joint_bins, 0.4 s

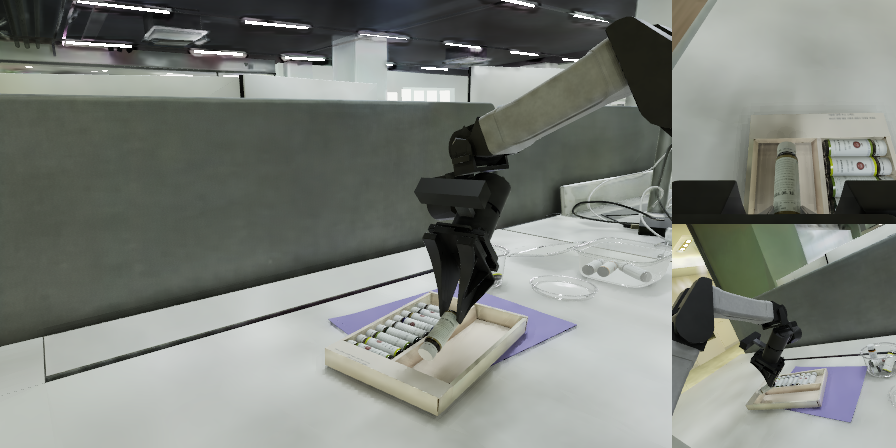R joints 0 138 112 -77 -44 -107, 425 86 80, -15 70 -70, 98 20 -1, 21. Camera 56 535 330, 80 -56 -21, -57 -82 -3

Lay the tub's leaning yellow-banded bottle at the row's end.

127 133 123 138 128 127 65
